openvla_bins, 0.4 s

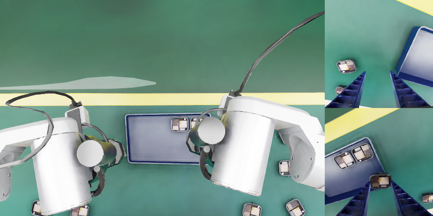R 110 98 643, 1 11 99, 94 33 -5, 44. L -135 120 651, 1 12 99, 94 -34 3, 52. Camera 709, -1 -11 -99

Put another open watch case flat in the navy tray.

110 120 131 128 122 80 79 102 140 129 127 126 116 129
